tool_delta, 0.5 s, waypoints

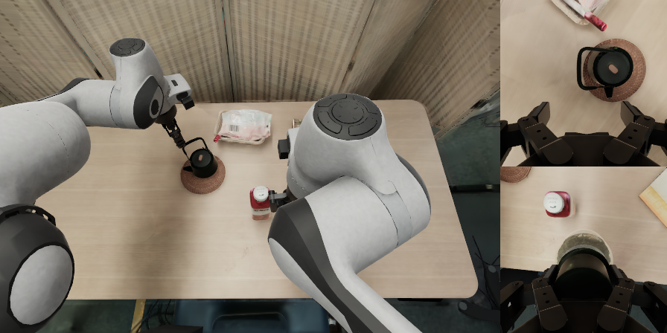R 88 575 170, -2 100 -1, 99 2 10, 61. L -244 727 447, 2 100 -1, 53 -2 -85, 85. Camera 901, -2 91 42, 100 3 0

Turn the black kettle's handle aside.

R500508494498501500460 L530487520501499498500
